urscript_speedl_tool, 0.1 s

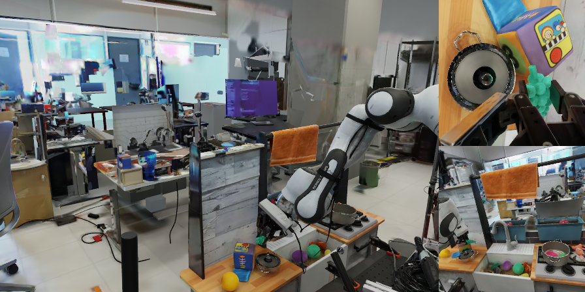R 170 635 1100, -45 88 16, -67 -45 59, 32. Camera 860, 0 23 97, 100 0 0

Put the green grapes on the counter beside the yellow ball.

speedl(in_tool([0.132, 0.063, 0.016, 0.11, 0.05, -0.19]), a=5)
rq_move(255)
